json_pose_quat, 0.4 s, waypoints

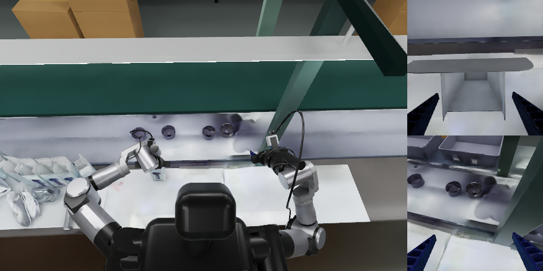R 439 -313 345, 78 23 -59, 26 -96 -2, 103. L 448 210 174, 34 1 -94, 0 -100 -1, 103. Camera -100 -6 1321, 54 -3 -84, -4 -100 2
{"right": {"position": [0.439, -0.313, 0.345], "rotation": [0.071, -0.884, -0.114, -0.448], "gripper": 0.103}, "left": {"position": [0.448, 0.210, 0.174], "rotation": [0.003, -0.985, 0.001, -0.172], "gripper": 0.103}}

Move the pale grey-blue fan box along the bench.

{"left": {"position": [0.451, 0.209, 0.175], "rotation": [-0.003, -0.985, 0.004, -0.175], "gripper": 0.090}}
